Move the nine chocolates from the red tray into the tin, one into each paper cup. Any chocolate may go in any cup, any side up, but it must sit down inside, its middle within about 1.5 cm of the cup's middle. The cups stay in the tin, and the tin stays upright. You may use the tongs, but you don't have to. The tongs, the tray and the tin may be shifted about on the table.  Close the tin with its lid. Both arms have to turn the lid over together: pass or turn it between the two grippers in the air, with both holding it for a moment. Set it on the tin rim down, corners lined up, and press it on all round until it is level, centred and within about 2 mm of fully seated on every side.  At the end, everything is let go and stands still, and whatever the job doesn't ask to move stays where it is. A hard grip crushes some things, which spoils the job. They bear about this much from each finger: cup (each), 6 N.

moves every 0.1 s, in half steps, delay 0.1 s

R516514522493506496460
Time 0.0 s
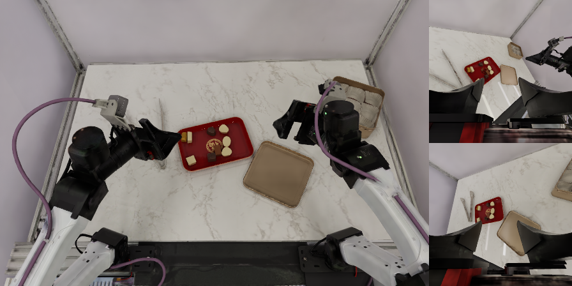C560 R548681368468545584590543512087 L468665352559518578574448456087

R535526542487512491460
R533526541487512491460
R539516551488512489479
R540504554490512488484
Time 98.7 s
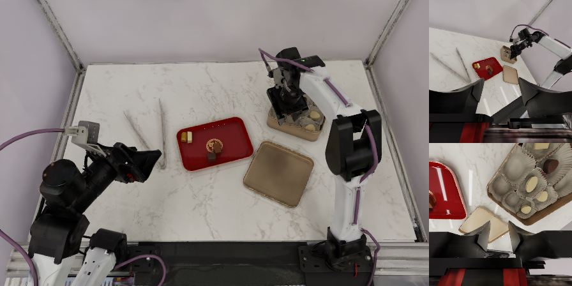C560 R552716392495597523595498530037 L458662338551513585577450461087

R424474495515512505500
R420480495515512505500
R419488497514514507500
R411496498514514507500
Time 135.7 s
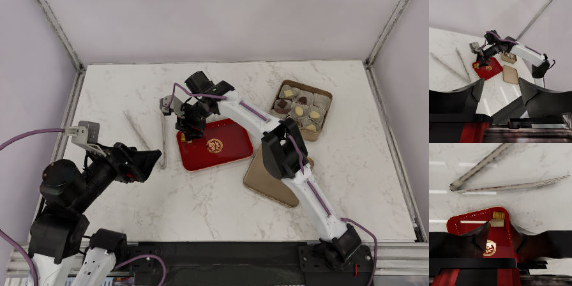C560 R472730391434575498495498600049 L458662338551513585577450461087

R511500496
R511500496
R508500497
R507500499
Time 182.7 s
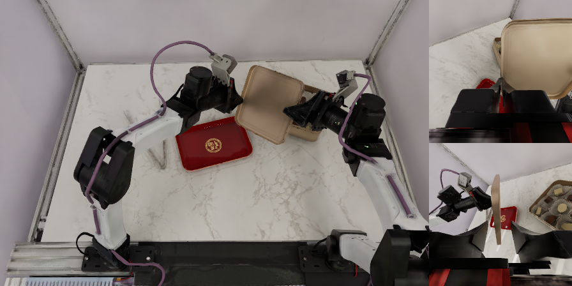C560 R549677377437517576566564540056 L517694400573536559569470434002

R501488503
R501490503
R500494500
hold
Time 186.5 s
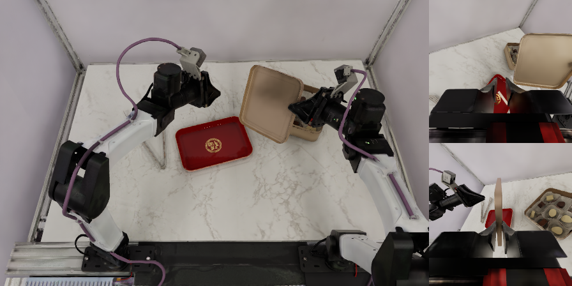C560 R550673379441520578575550544013 L498686401566532568575470441022

R510494516507508445490 L496528489493504505500
R513498518508510444490 L496528489494504504500
R518502518508512441490 L496528489494504504500
R517502515508512441490 L496526491494504504500
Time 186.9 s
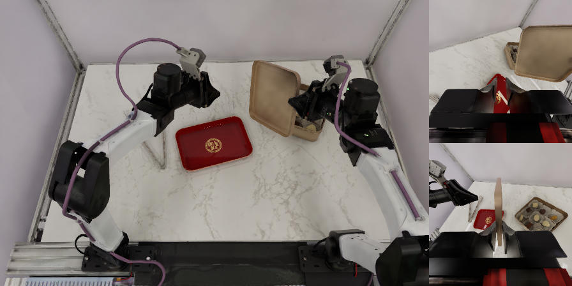C560 R550671382449528581586527544013 L498688400566533567575470441022

R519498516508512441490 L497514496
R520492519510512440490 L497506501
R521490520510512440490 L499504502
R522490518510512440490
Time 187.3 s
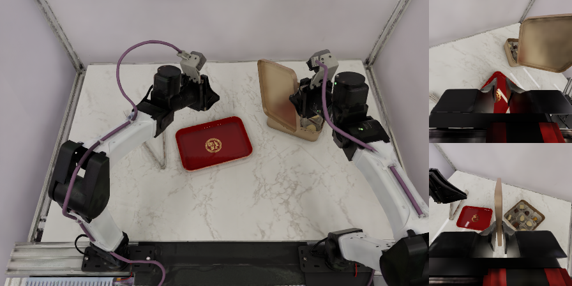C560 R550671384460535585591501542013 L497690400566535566575470441022

R522488518512512441490
R523486516513512439490
R522482518513512439490
R524478519513514439490
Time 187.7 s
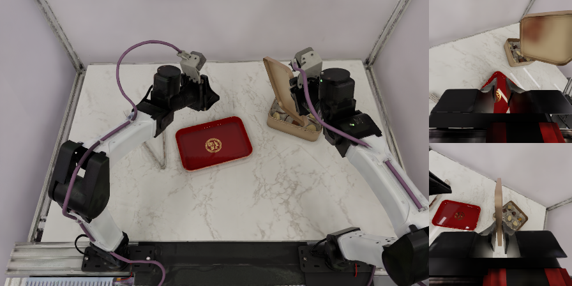C560 R551670387472538588588474539013 L497690400567535566575470441022

R524474519515514440490
R526480520515514440490
R526484520515514440490
R524494523516514441490
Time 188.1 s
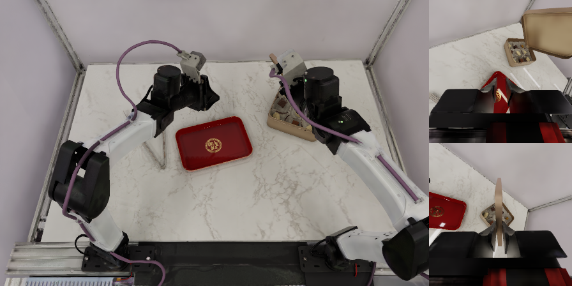C560 R553670389485539591579449535013 L497690400567535566575470441022

R522500527520514443490
R521520529522512444490
R521546529520512443490
R520564531516514441490
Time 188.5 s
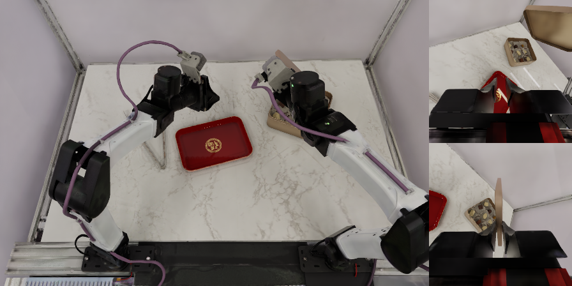C560 R555673392498534594563428528013 L497690400566536566575470441022

R518562531518512442490
R517554533522512444490
R516548531525512446490
R515544532527512446490
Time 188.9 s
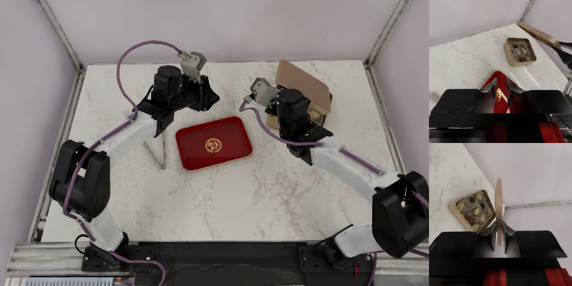C560 R558688397509529595541412523013 L497690400566536566575470441022

R514542530527510446490
R512540529529510447490
R511536526529510447490
R511538522527510455490
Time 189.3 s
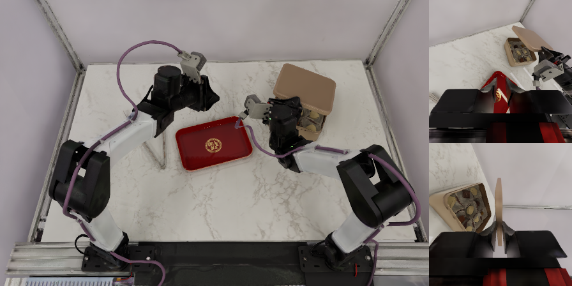C560 R559700402517519597515402516013 L497690400566536566575470441022

R510534516525508463490
R510520507522508475490
R508512502518506487490
R508510497516506495490
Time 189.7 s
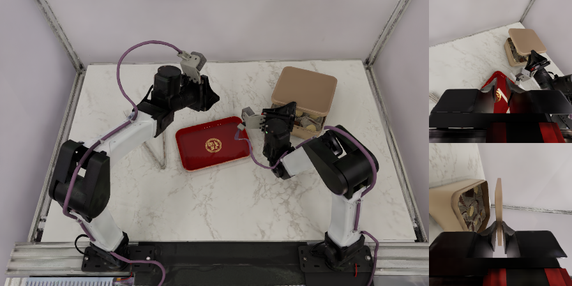C560 R559709404520509597498400510013 L497690400566536566575470441022

R509514496512506499490
R507526495505504498490
R507524495
R507520495
